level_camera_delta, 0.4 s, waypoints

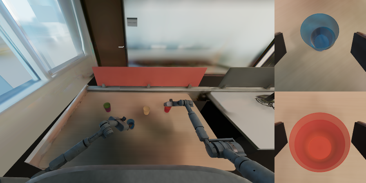R 358 777 730, -2 76 65, 100 0 3, 88. L -95 757 482, 39 77 51, 79 1 -61, 88. Base. Camera 886, 0 62 78, 100 0 0

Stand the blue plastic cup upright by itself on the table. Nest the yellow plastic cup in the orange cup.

R491478484500499500501
